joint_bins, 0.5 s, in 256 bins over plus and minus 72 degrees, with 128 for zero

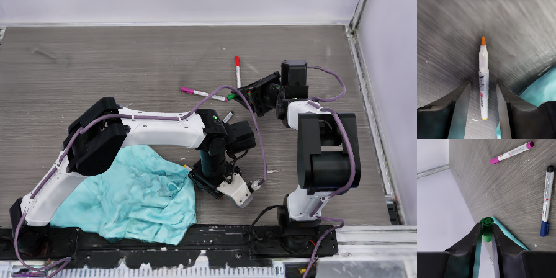R joints 0 80 36 8 -30 71, 351 -186 135, 70 50 -51, -42 -29 -86, 13. L joints -70 133 104 -59 6 63, 161 -102 14, -8 -7 -99, -73 69 1, 33. Camera -422 -101 1070, 56 -1 -83, -1 -100 0

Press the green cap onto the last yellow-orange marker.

128 128 128 128 128 128 0 128 128 128 128 128 127 0
